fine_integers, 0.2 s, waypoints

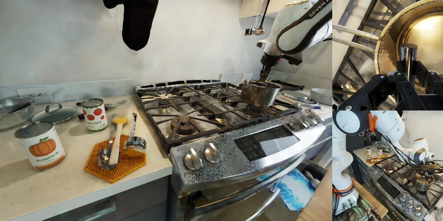R 517 -409 147, 20 -32 -93, -41 83 -37, 24. Camera 168 401 324, 76 -47 -46, -51 -86 4
51746,-40870,14677,-6862,28889,-5470,2449

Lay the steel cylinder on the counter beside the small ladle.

48992,-39624,20343,-7400,29603,-3882,0
